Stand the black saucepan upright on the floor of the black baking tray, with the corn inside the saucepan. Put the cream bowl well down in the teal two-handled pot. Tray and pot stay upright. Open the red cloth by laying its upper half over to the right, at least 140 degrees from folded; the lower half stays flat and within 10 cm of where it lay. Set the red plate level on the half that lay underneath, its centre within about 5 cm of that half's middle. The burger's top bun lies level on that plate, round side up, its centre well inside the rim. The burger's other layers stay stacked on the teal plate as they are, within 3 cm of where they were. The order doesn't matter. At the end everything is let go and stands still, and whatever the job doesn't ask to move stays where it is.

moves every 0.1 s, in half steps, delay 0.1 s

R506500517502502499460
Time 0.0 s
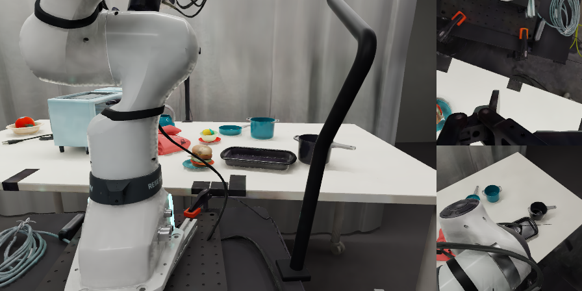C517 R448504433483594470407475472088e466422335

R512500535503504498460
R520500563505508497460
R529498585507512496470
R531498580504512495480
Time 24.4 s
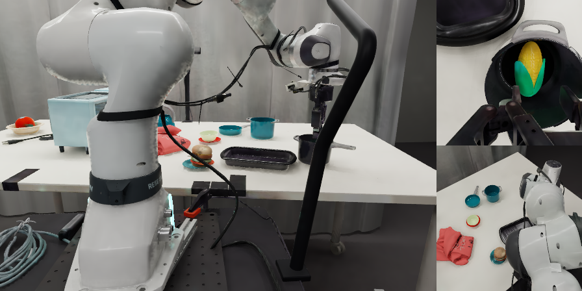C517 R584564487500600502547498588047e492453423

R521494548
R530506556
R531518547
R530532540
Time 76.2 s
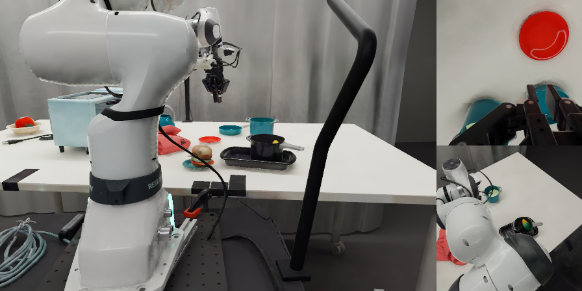C517 R496544549510599514427498568018e458449428

R431492479494508506500
R420492477493510507500
R438492484495508503500
R431490484494508506500
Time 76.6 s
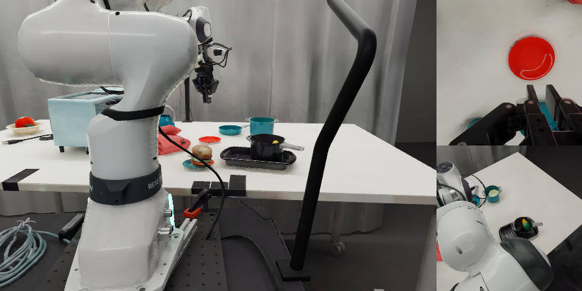C517 R486544546507599510430498571018e454446426

R427490482494510506500
R418490478493510507500
R436490488496508505500
R430490487495508508500
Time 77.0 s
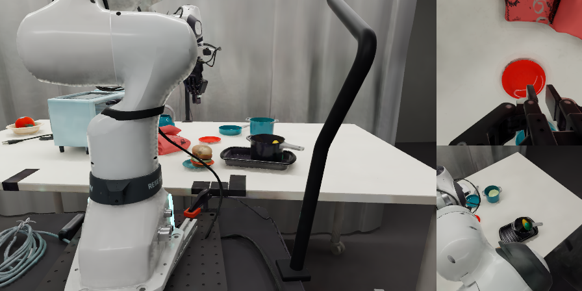C517 R475544542505600506433499575018e451444424

R427492484495508508500
R416492482494510509500
R430492489496508509500
R423492489495510510500
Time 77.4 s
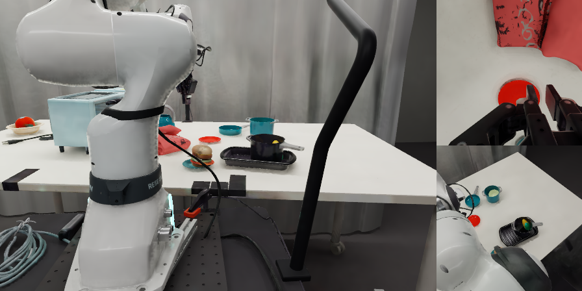C517 R465544538503600502437501577018e449443423

R419492487494512513500
R411494485494512513500
R426492492496510512500
R430494494497508511500
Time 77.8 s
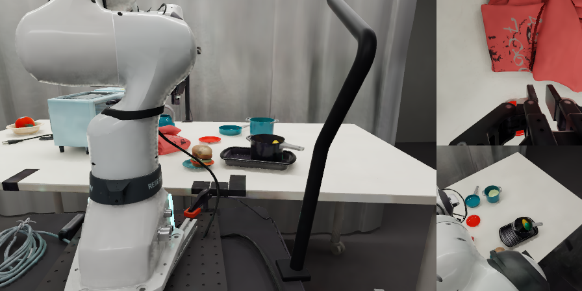C517 R455544534500600498441502580018e447442421

R436496495497508511500
R440498498497508511500
R444498497497508511500
R451496500499506510500
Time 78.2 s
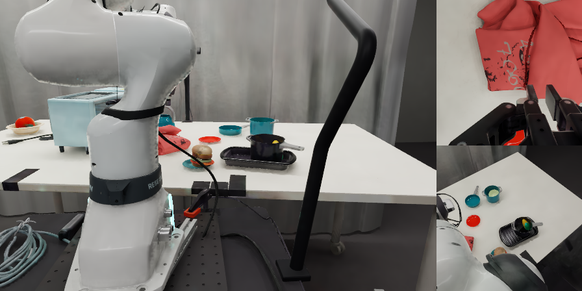C517 R447545532497600495443502582018e445442421

R457496503499506510500
R463494504501504509500
R465494505501504509500
R466496507500504507500
